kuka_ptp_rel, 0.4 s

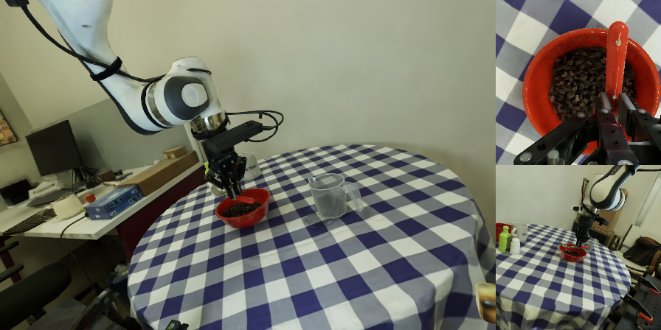R joints -5 24 3 -130 -5 154 -67, 533 -10 94, -1 -1 -100, -94 35 0, 14. Camera 88 -415 343, 77 57 -29, 50 -82 -30

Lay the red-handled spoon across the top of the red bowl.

PTP_REL {A1 0.10, A2 1.64, A3 -0.26, A4 0.39, A5 -0.12, A6 1.21, A7 -0.01}
GRIP(0.0)
